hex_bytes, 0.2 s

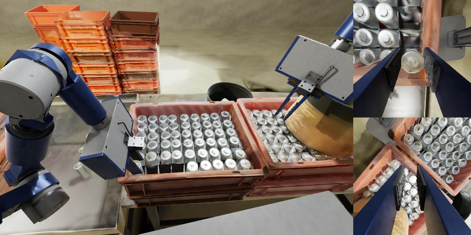R 286 310 323, -25 96 -11, -71 -11 70, 16. L -105 410 227, 24 97 2, 7 0 -100, 30. Base. Head -12 46. Camera 721, 0 71 70, 100 -1 0

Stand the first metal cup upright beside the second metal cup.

800800800800800800D368117EB79180E7FB7FFB63800800800800800
